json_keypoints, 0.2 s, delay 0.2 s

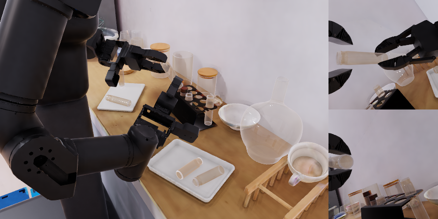R 338 -48 197, 76 62 21, -9 42 -90, 28. L 342 31 237, 62 -78 -3, 42 37 -83, 49. Camera -85 -708 580, 42 74 -53, 87 -49 0
{"right": {"points": [246.8, -122.7, 171.4, 339.8, -58.6, 218.7, 335.2, -38.1, 175.1]}, "left": {"points": [267.2, 124.6, 240.8, 356.7, 43.6, 208.6, 327.4, 18.1, 266.0]}}

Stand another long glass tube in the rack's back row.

{"right": {"points": [246.5, -124.4, 170.7, 339.3, -57.9, 211.5, 336.1, -43.2, 180.3]}, "left": {"points": [269.5, 124.4, 239.8, 351.4, 36.9, 221.6, 336.8, 24.2, 250.5]}}
